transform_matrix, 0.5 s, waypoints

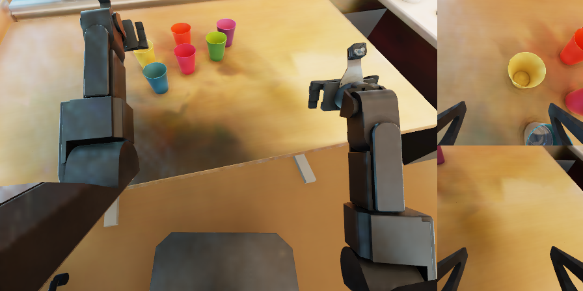R 604 -271 134, 84 -8 -54, -1 -99 14, 99. L 767 313 145, 68 18 -71, 26 -97 0, 99. Base. Camera 217 25 508, 49 0 -87, 1 -100 0
right matrix: 0.545 -0.009 0.838 0.604 0.112 -0.990 -0.084 -0.271 0.831 0.140 -0.539 0.134; gripper: 0.099
left matrix: 0.684 0.260 0.682 0.767 0.188 -0.966 0.180 0.313 0.705 0.005 -0.709 0.145; gripper: 0.099
base: 0.000 0.000 0.000

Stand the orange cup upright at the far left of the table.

left matrix: 0.686 0.259 0.680 0.767 0.186 -0.966 0.179 0.313 0.703 0.004 -0.711 0.144
base: 0.023 -0.006 -0.018
